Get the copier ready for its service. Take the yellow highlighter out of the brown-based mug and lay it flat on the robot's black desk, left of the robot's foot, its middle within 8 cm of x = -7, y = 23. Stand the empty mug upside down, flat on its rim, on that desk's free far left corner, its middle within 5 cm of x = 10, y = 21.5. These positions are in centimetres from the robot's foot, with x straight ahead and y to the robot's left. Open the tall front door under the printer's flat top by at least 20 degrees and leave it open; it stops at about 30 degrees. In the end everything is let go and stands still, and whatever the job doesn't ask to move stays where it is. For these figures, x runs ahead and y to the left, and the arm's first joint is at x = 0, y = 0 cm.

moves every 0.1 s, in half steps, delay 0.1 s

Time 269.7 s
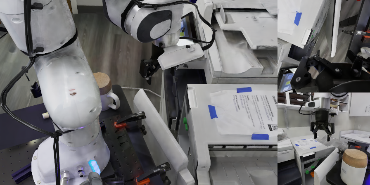C548 R520676424500600500410500456089e466524371

hold
hold
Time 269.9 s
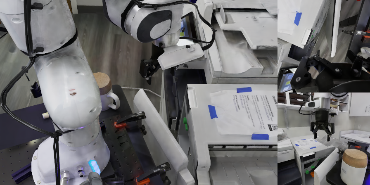C548 R520676424500600500410500456089e466524371

hold
hold
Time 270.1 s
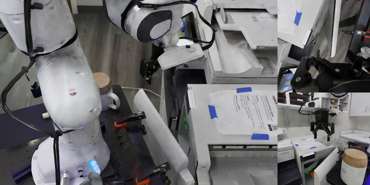C548 R520676424500600500410500456089e466524371

hold
hold
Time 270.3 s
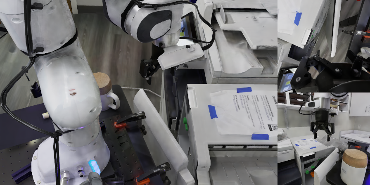C548 R520676424500600500410500456089e466524371

hold
hold
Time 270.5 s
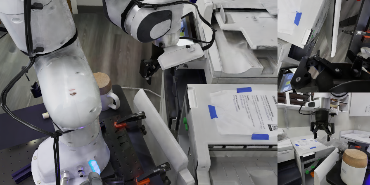C548 R520676424500600500410500456089e466524371

done
